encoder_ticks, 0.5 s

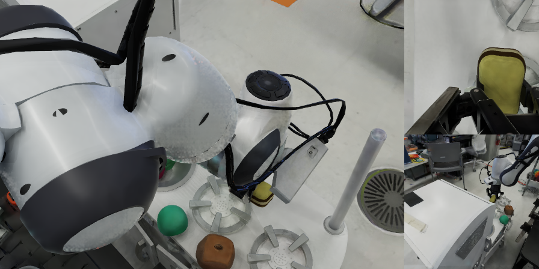R joints -15 71 10 -84 -26 154 -90, 644 -47 87, 0 -2 -100, -98 -22 0, 41. Camera 257 -328 1017, 36 41 -84, 75 -66 0
1879,2859,2163,1088,1752,3804,1021,41

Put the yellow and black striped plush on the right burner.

1822,2819,2129,1024,1837,3834,1171,1
